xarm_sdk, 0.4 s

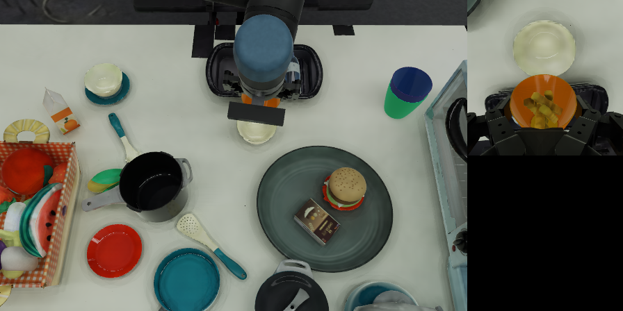R 437 -2 88, -42 6 -91, -16 -99 1, 73. Camera 924 -56 743, -47 0 -88, 0 100 0
arm.set_servo_cartesian([437.2, -2.3, 87.8, 179.4, 25.1, -9.5])
arm.set_gripper_position(733)

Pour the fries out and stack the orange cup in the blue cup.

arm.set_servo_cartesian([445.4, -3.9, 92.8, 179.7, 35.9, -9.9])
arm.set_gripper_position(334)
